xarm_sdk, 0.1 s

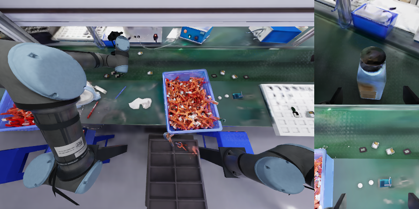R 371 -537 437, 49 -1 -87, 1 -100 2, 88. L 808 338 120, 62 43 -65, 57 -82 1, 87. Camera 117 2 648, 37 1 -93, 2 -100 -1
right.set_servo_cartesian([371.1, -536.6, 436.7, 178.7, -29.6, 1.4])
right.set_gripper_position(850)
left.set_servo_cartesian([808.3, 337.6, 119.7, 179.1, -49.2, 35.6])
left.set_gripper_position(847)

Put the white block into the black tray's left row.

left.set_servo_cartesian([807.1, 336.4, 123.5, 178.8, -49.2, 36.2])
left.set_gripper_position(850)
